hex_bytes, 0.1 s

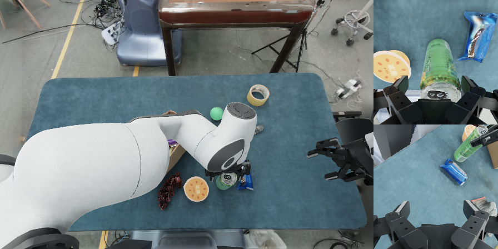R 422 665 141, -54 83 -12, -64 -32 70, 85. L 125 727 112, 1 94 -34, 100 0 3, 85. Camera 847, -2 91 41, 100 2 0

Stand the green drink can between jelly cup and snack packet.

8008008008008008000007E8809721800800800010
